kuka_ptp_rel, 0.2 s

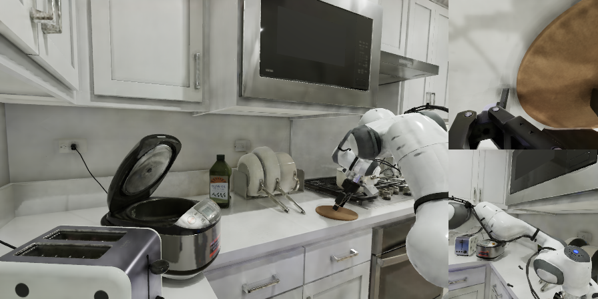R joints -33 40 -25 -84 45 122 -85, 514 -544 9, 37 11 -92, -14 99 6, 86. Camera -15 572 392, 80 -59 -8, -59 -81 1

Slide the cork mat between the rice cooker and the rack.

PTP_REL {A1 2.98, A2 -2.84, A3 -0.93, A4 -4.93, A5 -1.85, A6 1.99, A7 1.31}
GRIP(85.8)
